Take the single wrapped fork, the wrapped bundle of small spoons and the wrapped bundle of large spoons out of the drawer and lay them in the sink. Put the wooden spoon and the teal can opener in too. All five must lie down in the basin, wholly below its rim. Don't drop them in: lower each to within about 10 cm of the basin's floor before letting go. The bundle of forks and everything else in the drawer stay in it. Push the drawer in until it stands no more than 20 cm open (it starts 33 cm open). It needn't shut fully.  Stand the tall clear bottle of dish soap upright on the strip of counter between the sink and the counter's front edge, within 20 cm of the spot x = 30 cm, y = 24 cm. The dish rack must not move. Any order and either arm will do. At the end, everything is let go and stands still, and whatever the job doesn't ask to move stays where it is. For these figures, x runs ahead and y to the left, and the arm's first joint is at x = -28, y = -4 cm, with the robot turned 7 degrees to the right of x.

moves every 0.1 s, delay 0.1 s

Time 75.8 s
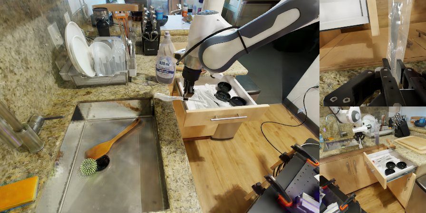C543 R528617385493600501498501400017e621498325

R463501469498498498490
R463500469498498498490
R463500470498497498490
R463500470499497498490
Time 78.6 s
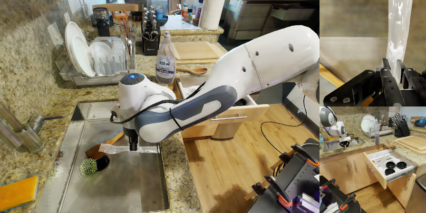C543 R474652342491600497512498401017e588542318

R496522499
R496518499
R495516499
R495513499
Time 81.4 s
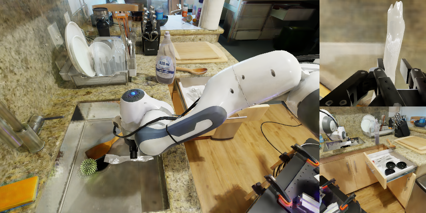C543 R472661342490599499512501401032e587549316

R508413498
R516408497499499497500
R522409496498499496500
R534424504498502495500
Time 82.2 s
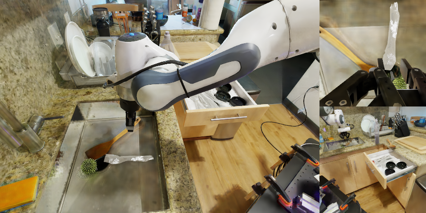C543 R476621351489599500504501400032e595525318

R556497524499512496500
R553498525499512497500
R551498525500512498500
R550497526500512499500
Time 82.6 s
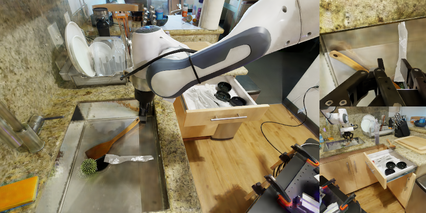C543 R489622361492600500492499400032e600518322

R549496526500512499500
R549496525500512499500
R549496525500512499500
R548496524501512499500
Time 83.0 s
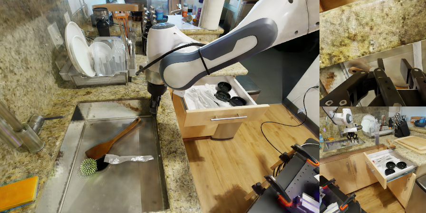C543 R500622372493600500480499402032e605513324

R548496524501512499500
R547496524500512499500
R547496523500512499500
R546496524500512499500
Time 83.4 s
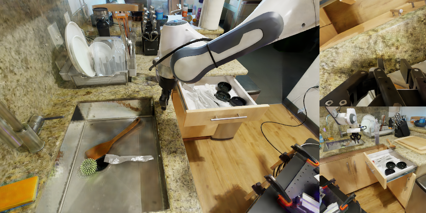C543 R511623382495600501467499405032e609510327

R545497524500512499500
R545497523500512499500
R544497523500512500500
R544497523500512500500
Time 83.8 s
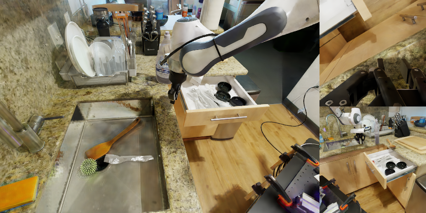C543 R522623393496600502456500410032e613508329

R544497523500512500500
R544497523500512499500
R543497523500512499500
R542498523500512499500
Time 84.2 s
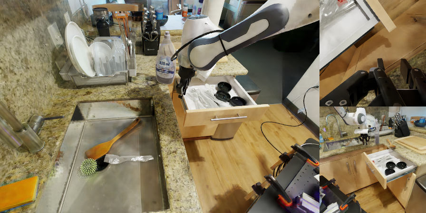C543 R533624404497600502445500417032e617507332

R542498522499512500500
R542498522499512500500
R542498522499512500500
R542498523499512499500
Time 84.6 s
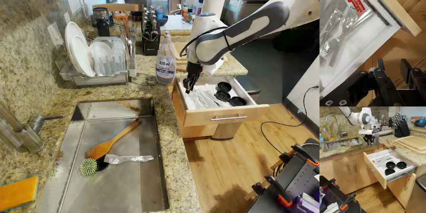C543 R544624414497600502435500424032e620507335

R541498522499512499500
R540498522499512499500
R539499522499512499500
R539499523498512499500
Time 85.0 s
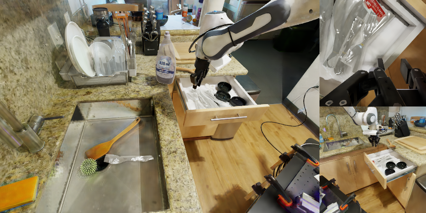C543 R557624425498600503425500434032e624507338

R538500524498512499500
R537500526498512499500
R536502527498512499500
R535504527497512499500
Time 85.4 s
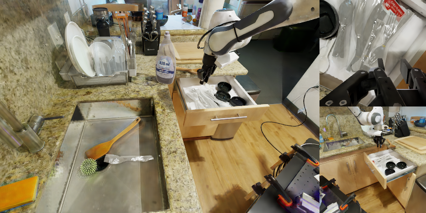C543 R567623433498600503418500443032e626507340

R535507527497512498500
R533513527496513498500
R532518526496514498500
R528526524497510499500
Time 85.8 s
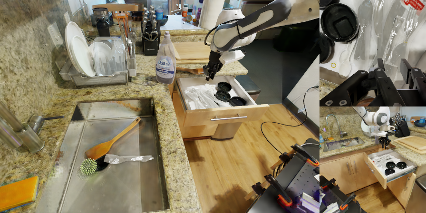C543 R577625442499600503411500454032e628511344

R525533522497506499500
R520538517498503499500
R514537513
R509534510
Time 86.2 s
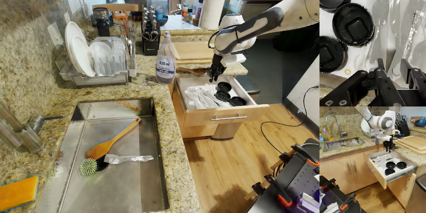C543 R585635448501600501409501459032e629516349

R504523508
R502519507
R502515506
R503514505
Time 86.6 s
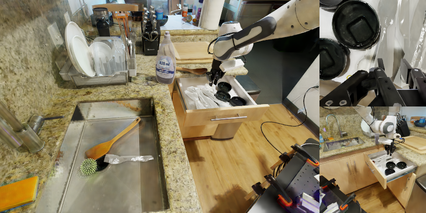C543 R586641450501600501408501460032e629521352

R503514504
R504514504
R503513504
R503513504
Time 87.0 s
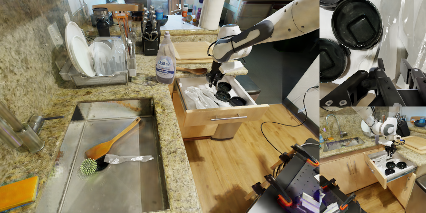C543 R587644451501600501408501460032e629523353

R503513504
R502510503499497501500
R501507502499497501500
R501505501500497501500
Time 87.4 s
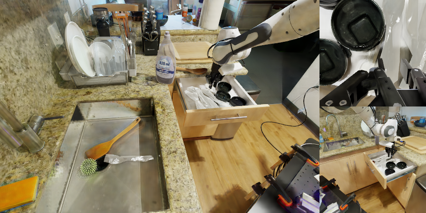C543 R587647452501600501408501461032e628525354

R501503500499497501500
R501502499499497501500
R501502499499497501500
R501502499
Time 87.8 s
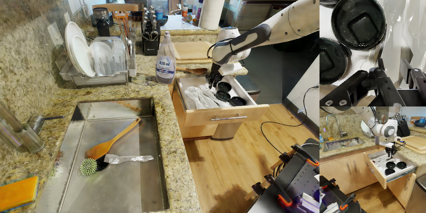C543 R587647452501600501409501460032e629526354

R500502499
R499502499
R498501499
hold
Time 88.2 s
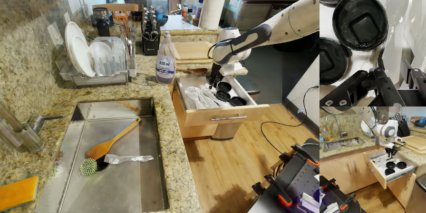C543 R588648452500600500409500458032e629526355

hold
hold
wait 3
R501511500504501502500
R501521499508501503500
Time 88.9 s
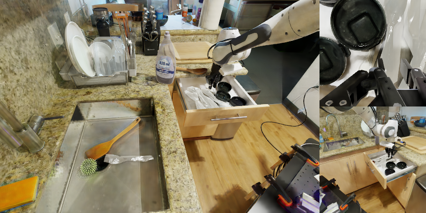C543 R587648452500600500409500458032e629526355

R502522498508501503500
R503524495506501503500
R502520495505501502500
R501516496504501502500
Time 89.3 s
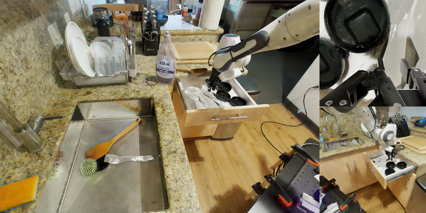C543 R587655453497600507409500458032e629528355

R501510496503500502500
R500509496
R500508497
R500508497
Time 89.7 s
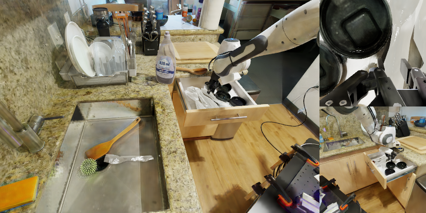C543 R587658453496600509409500459032e629529356

R500509498
R500510499
R500510499
R499507500
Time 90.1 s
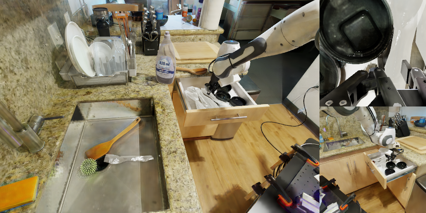C543 R588661452496600509409500459032e629530356

R499506500
R499506500
R499506500
R499506500
R499506499
R499506498
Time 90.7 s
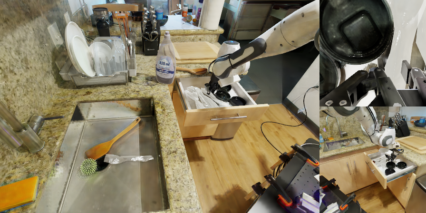C543 R587661453496599510409500459032e629530356

R500506497
R500506496
R500506495
R500506495
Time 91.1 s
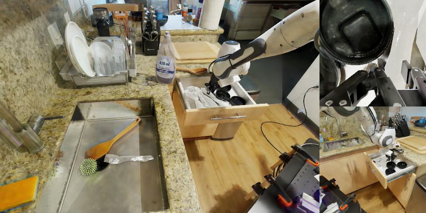C543 R587661453495599511409500459032e629530357

R500506495
R500506495
R500506495
R500506495499500500469
R500506495499500500469
R500505495499500500472
R500506494499500499478
